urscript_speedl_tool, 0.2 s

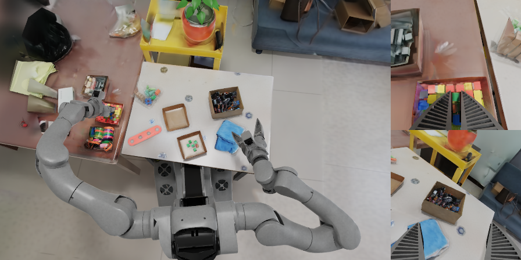R 223 1082 366, -7 61 79, 85 -38 36, 119. L -491 1283 552, 10 91 41, 97 0 -23, 13. Camera 1329, -1 95 31, 100 1 0

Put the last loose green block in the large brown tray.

speedl(in_tool([0.000, 0.000, 0.000, 0.00, 0.00, 0.00]), a=5) # right
rq_move(1) # right
speedl(in_tool([0.022, 0.000, -0.045, 0.00, 0.00, 0.00]), a=5) # left
rq_move(232) # left
